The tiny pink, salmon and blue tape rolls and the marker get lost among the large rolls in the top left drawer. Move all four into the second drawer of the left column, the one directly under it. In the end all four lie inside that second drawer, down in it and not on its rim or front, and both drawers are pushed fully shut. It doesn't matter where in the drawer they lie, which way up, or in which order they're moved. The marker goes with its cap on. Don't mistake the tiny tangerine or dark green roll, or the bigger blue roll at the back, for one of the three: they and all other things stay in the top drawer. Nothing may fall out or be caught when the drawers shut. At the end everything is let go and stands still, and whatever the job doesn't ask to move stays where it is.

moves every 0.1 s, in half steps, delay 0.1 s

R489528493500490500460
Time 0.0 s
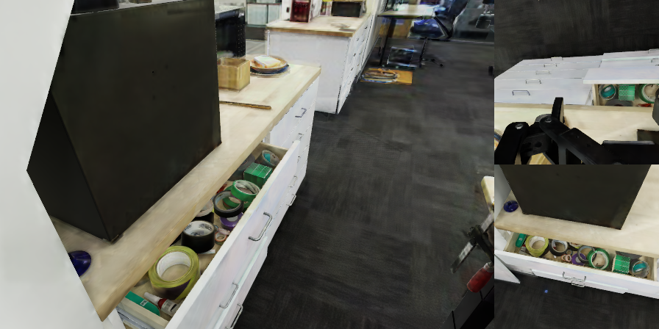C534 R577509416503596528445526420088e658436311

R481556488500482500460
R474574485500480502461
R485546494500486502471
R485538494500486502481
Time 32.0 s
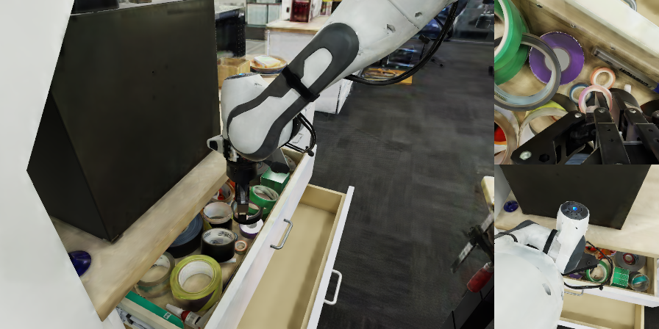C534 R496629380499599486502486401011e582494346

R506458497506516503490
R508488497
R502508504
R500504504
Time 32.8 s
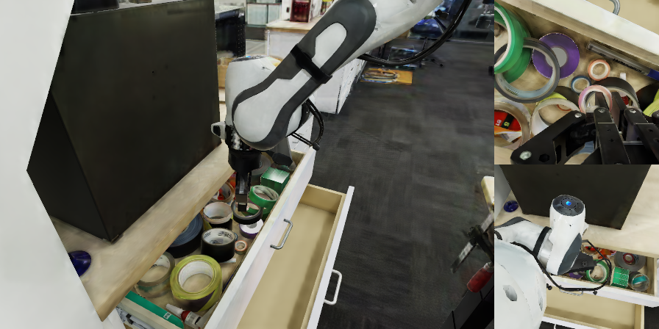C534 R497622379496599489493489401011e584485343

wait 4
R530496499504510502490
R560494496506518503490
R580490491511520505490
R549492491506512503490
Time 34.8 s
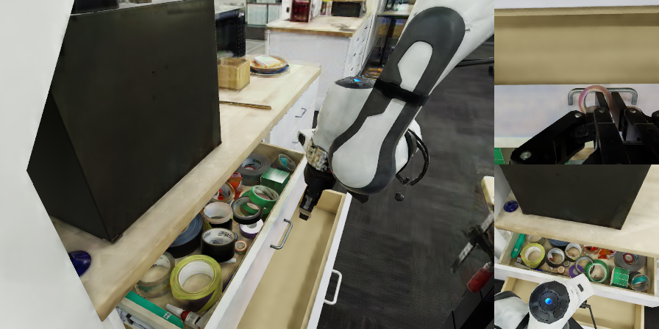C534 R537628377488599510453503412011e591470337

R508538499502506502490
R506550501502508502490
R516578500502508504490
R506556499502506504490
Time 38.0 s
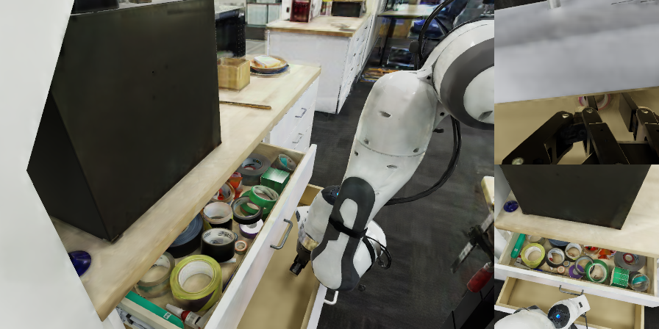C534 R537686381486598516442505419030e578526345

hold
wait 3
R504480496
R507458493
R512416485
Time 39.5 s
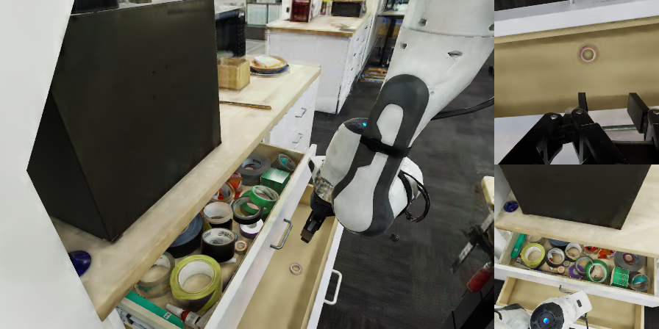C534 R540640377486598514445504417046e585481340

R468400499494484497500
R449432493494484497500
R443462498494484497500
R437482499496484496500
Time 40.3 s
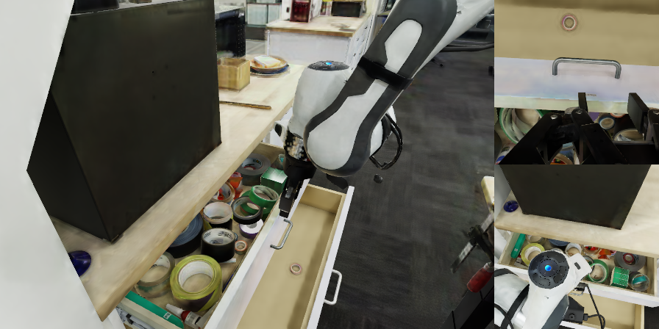C534 R522620376489599504463500407046e591469334

R451500497494492499500
R455502497496490498500
R447500496496486498500
R423498492494484497500
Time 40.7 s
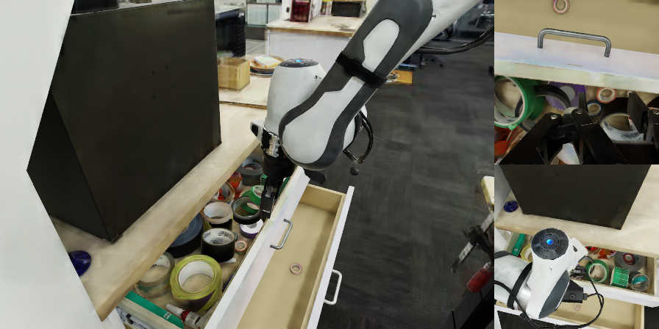C534 R511620376490599501471497404046e588473336

R451500497494490499500
R466524500496492498500
R465542496496490498500
R453548493496490498500
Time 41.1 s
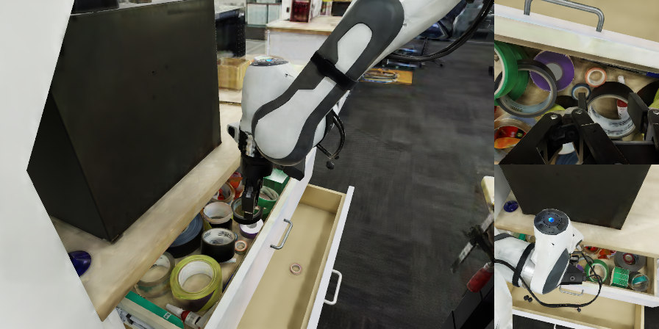C534 R501622375492600496478495403046e584480337

R472544497496494500500
R498534500
R506530499
R500524498
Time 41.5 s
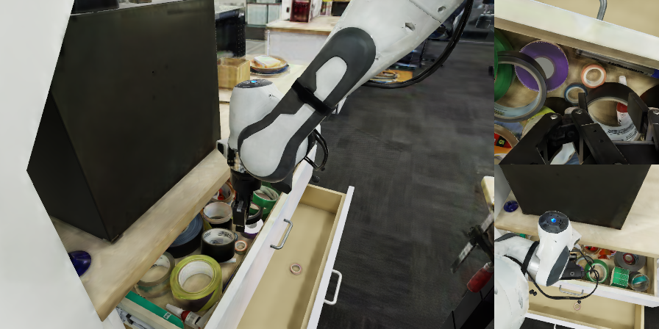C534 R497631374493600495481493402046e581489339

R498520496
R498516498
R498514500
R498514500
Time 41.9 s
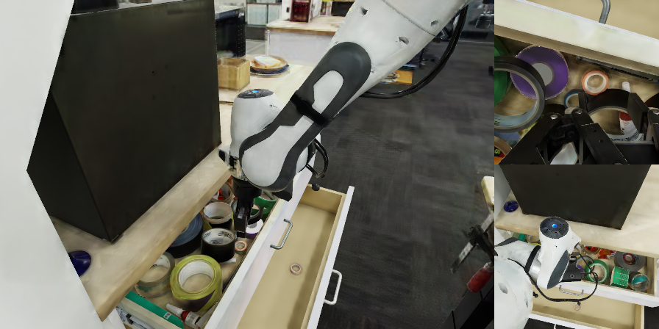C534 R497635374493600495481493402046e580492340

R498514498
R500514498
R498508498
hold
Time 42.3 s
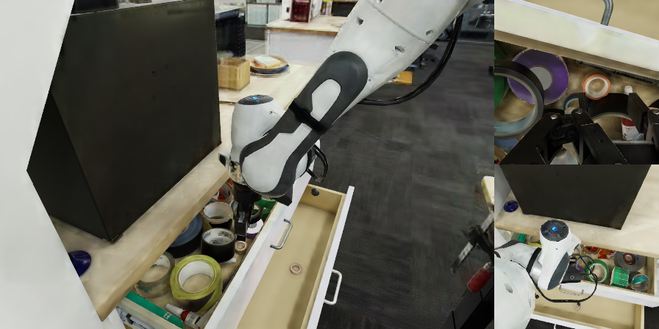C534 R497638374493600495481493402046e579494340

hold
hold
hold
hold
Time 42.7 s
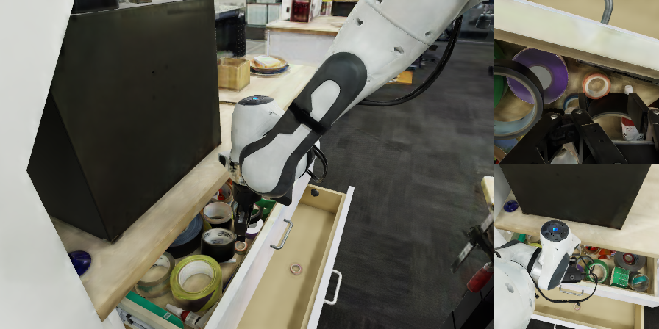C534 R497638374492600494481493402046e579494340

hold
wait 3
R500524502503502510500
R500550502504502520500
R504564502504500520500
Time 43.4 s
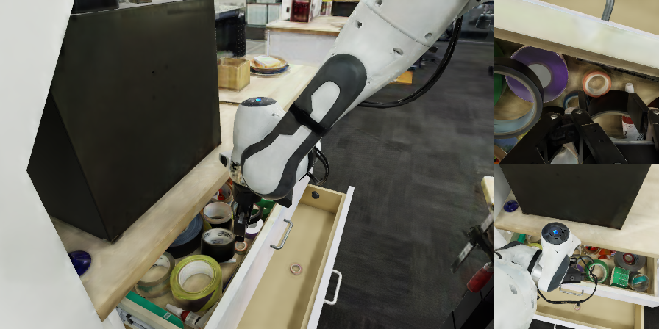C534 R496641374488599495481493402046e579496341

R500552504502500516500
R490526503501500508500
R490522499
R494520497
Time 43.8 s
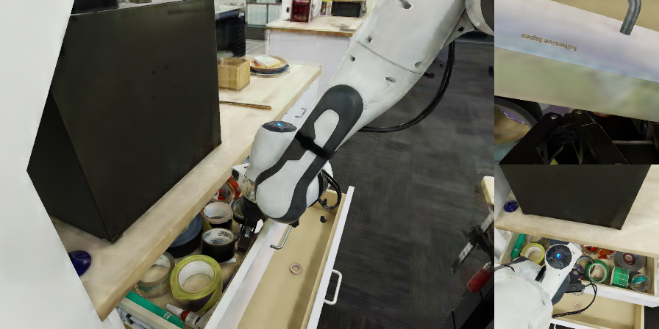C534 R497650374478598497482493402046e579503346

R494514499
R498506502
R498504502
R500504500500502500460
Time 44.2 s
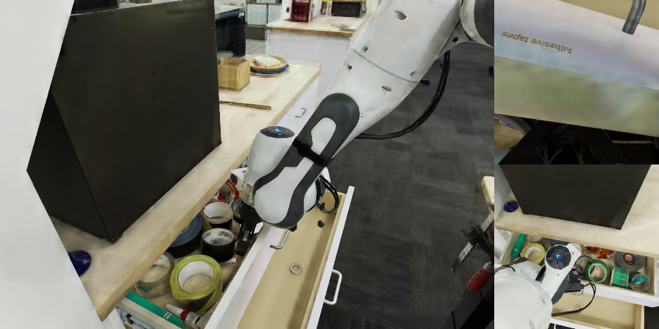C534 R496653374478598497482493402046e579505345

R500502500500502500460
R500500500500500500460
R500500500500500500465
R500500500500500500465
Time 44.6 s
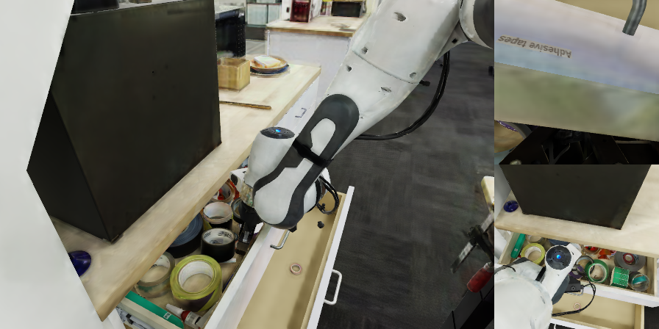C534 R496653374478598497481493402035e579505345

R500500500500500500465
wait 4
R500496500
R502490500
R504480500
R508474499
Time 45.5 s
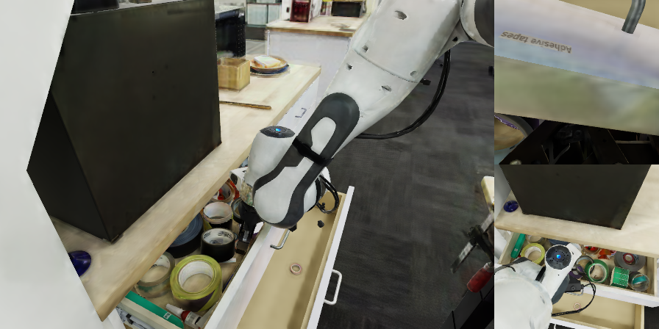C534 R496652374478598497481493402035e579504345

R512450501
R518430502
R516410500500506498490
R514410498500510498490
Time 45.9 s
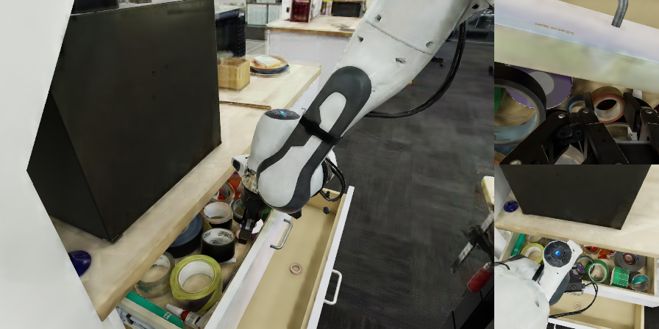C534 R498640375478598497480493402035e581494344

R508410497502514498490
R508408497502516498490
R506444499502510498490
R504484500
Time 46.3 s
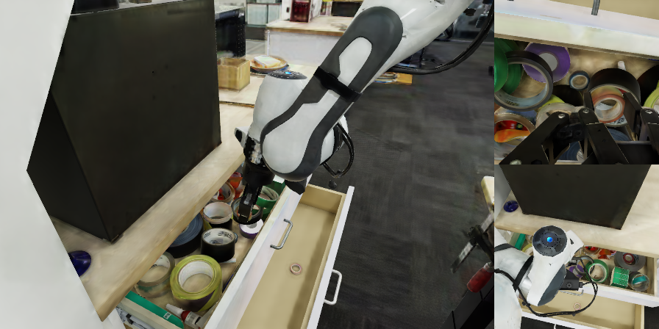C534 R499622374478598500471493404035e585480339

R504516504
R500508504
R498496500
hold
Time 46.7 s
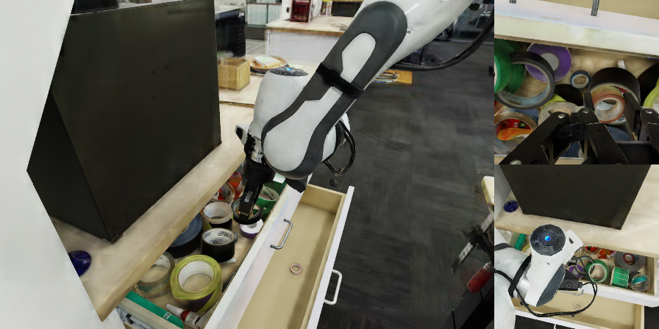C534 R499622375479598500470494405035e585479338

hold
hold
hold
hold
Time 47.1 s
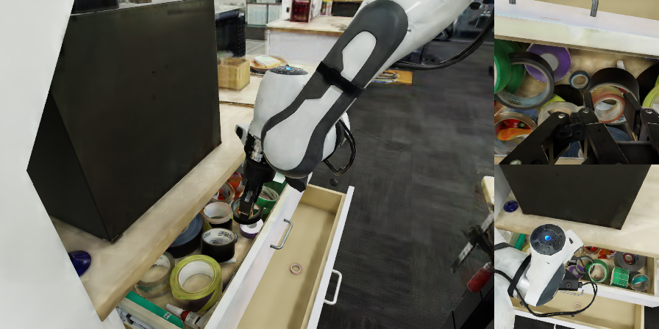C534 R499622374479598500470494405035e586478338

hold
R527496493500506500490
R557492484502512500490
R576486476502514500490
R572486474502514500490
R568492479500514500490
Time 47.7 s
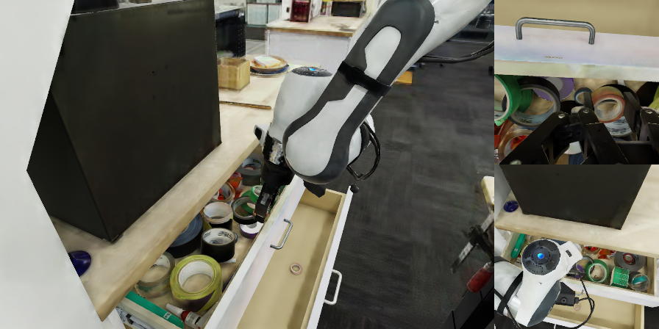C534 R510620371479598503463495407035e589472336

R568498481502514500490
R564514479502514500490
R558528478500514500490
R554538482500514500490
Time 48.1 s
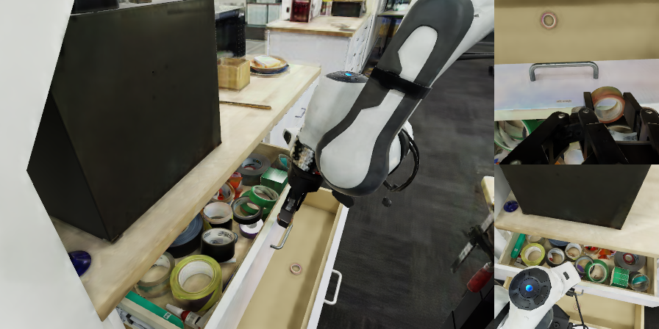C534 R524622367480598506453496412035e591468334

R539550490500510502490
R525560491500508502490
R517568492500508502490
R514568497500506500490
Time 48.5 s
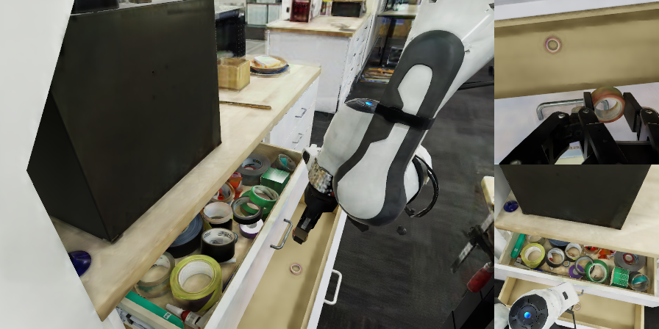C534 R533633365481598508446496416035e588474338

R508566495500504500490
R504568498500506502490
R500572498
R498572498498504502490
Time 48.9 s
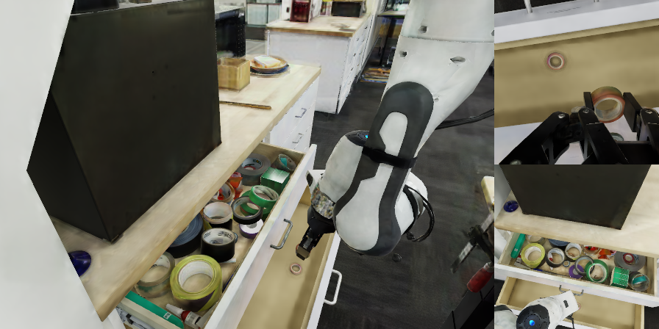C534 R536647365481598510443497418035e583487342

R492570501
R487568505
R482570504
R479570506
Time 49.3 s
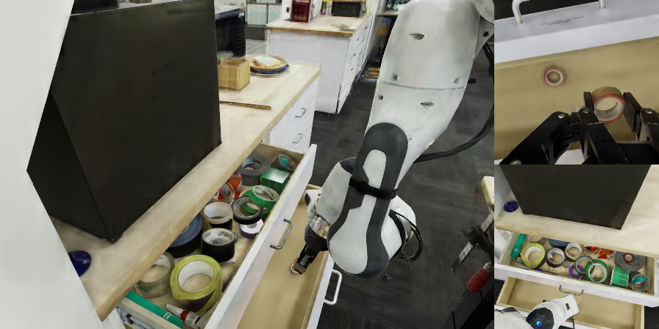C534 R535662365481598509442497419035e580501346

R484540504
R485540506
R482548504
R483564506
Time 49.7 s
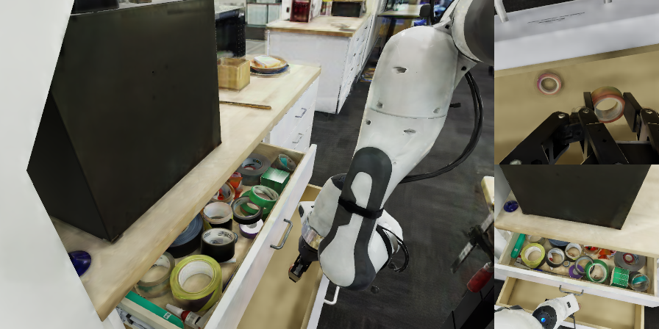C534 R533672366481598509442496418035e578511346

R487550505
R486530502
R486524502
R492530501
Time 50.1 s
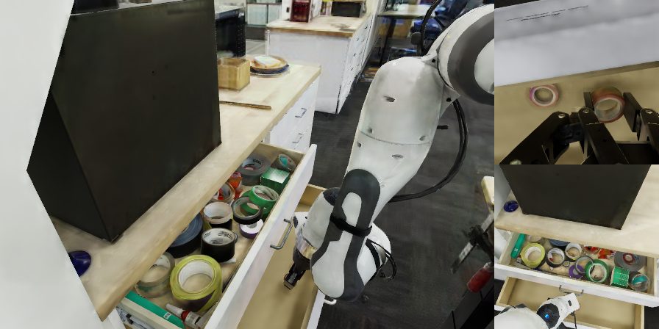C534 R531682367481598509442496418035e578521345

R494526501
R492514501
R492510501
R494512501
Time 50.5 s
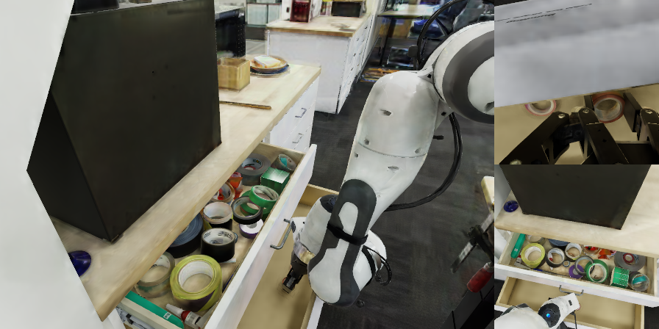C534 R530686368481598509442496418035e578526345

R494516501
R494512499
R494508499
R496504498
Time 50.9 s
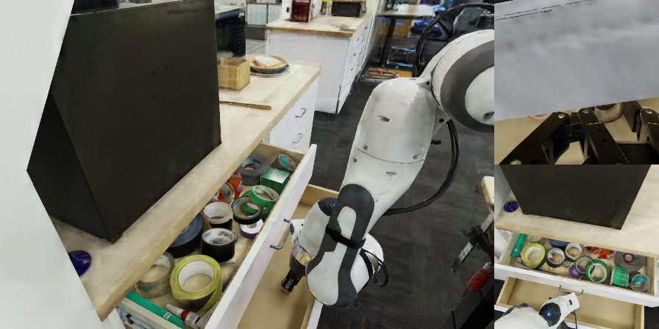C534 R529688368481598509442496418035e578528344

R498504500500502500514
R498502498500502500511
R498498498500500500511
R498496498
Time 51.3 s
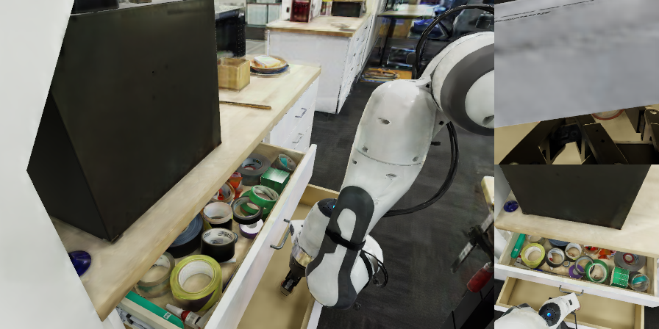C534 R529689368481598510442497419044e578529344

hold
hold
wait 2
R502478496
R507458493
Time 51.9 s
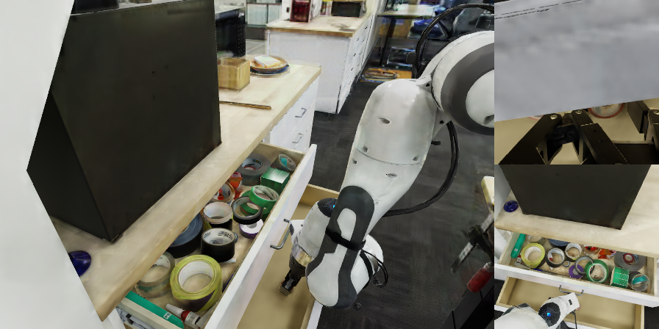C534 R529688368481598510442497419046e578527344

R515418490
R523394489
R525382487498500498460
R523384487498500498460
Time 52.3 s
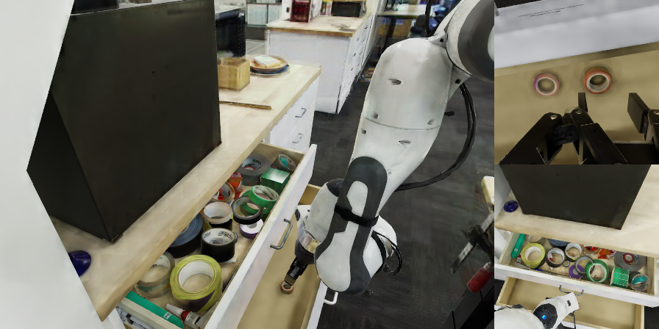C534 R532671366481598510442497419044e578511345

R513390493498500500460
R508390495498498500467
R502388500496498500477
R498386500494498501487
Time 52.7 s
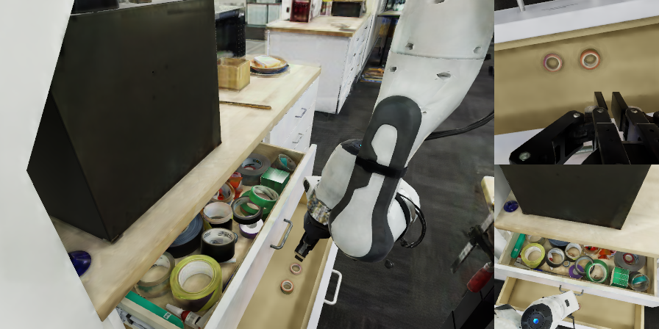C534 R534647365480598508443496418008e583488344

R483392508492498501500
R467400514492496501500
R450432524492494501500
R444462524492494501500
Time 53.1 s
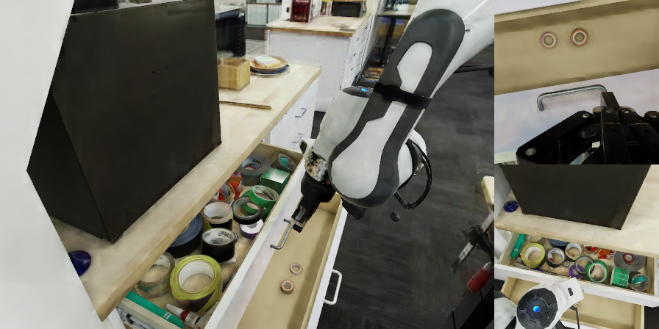C534 R528625367479598503445491417000e592470341

R441482529492496501500
R462488520
R460492518494496501500
R448500522494496501500
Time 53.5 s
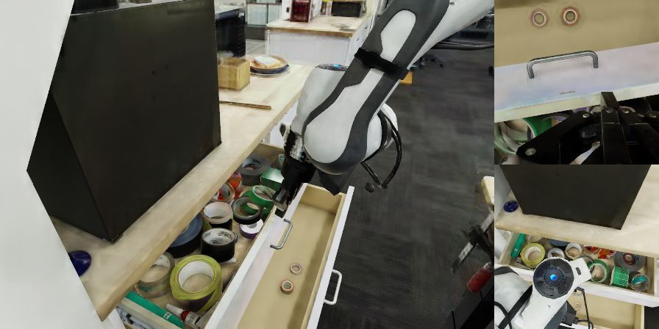C534 R519620372478598498447487416000e593469342

R427500532492496501500
R452502525494496501500
R456502519494496501500e494526523
R448500522494496503500
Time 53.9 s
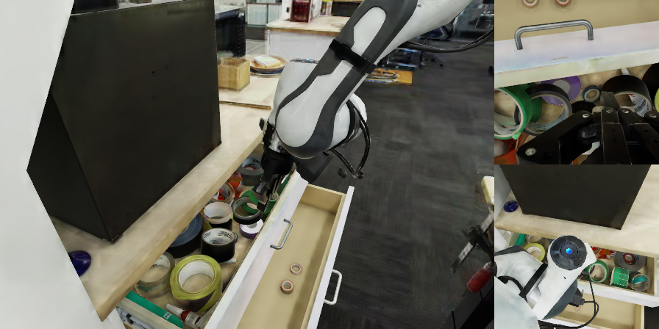C534 R508620377478597493450483415000e591474345

R427498532492496503500
R452502523494498501500
R459522514494498501500
R458538517496496500500
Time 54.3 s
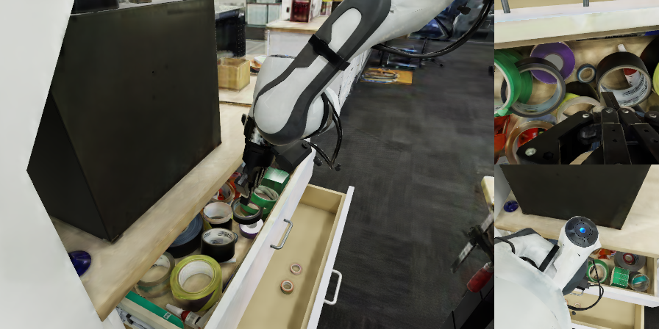C534 R497620382477597488452478415000e589482349

R450546524494496503500
R471544515
R494536503
R504532496
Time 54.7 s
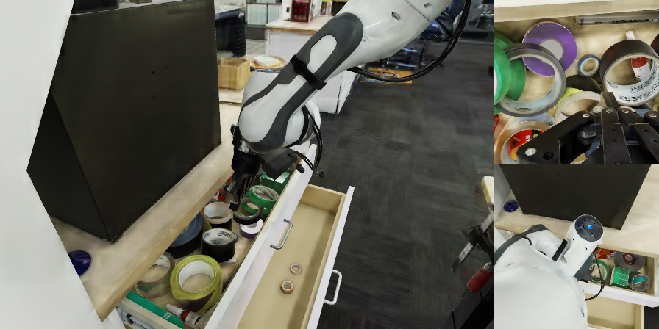C534 R491629385476596485453476415000e586492352

R498528496
R498522500
R496518500
R498514500
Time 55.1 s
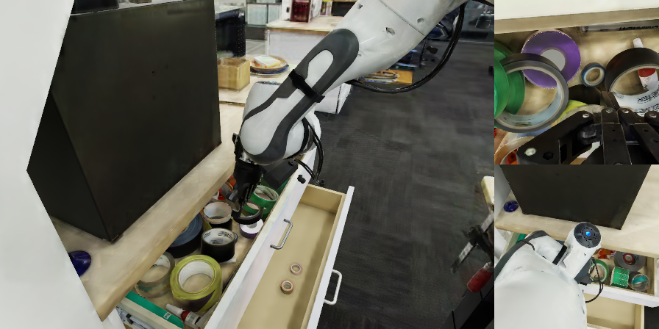C534 R492634384476596485453476415000e585496353

R498516500
R498516500
R496516500
R496510500
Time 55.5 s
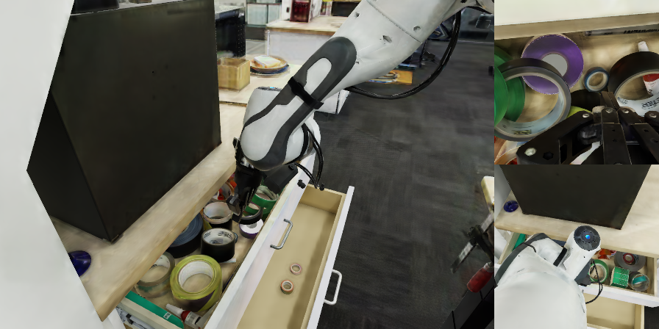C534 R492637384476596485453476415000e584498353

R496504502
hold
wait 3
R492526497503498508500
R485550494506498515500
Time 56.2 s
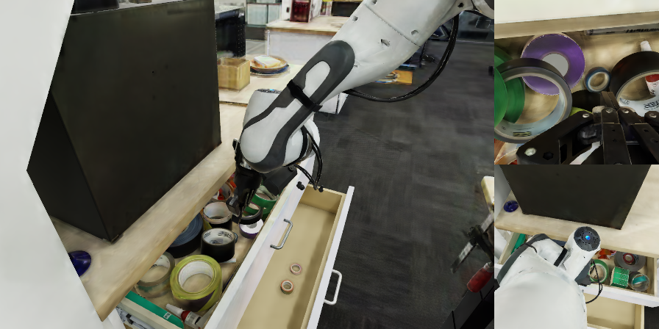C534 R492638384476596486454475415000e584500354

R485560494506498517500
R485548496505498513500
R484524500501498508500
R488520497
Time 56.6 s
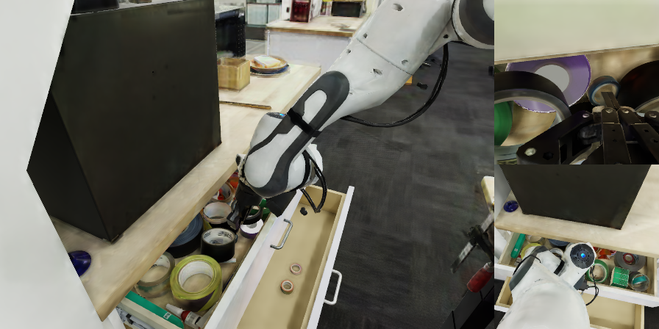C534 R489649383466594489458474413000e584509356

R492516499
R494510499
R496506498
R500506498
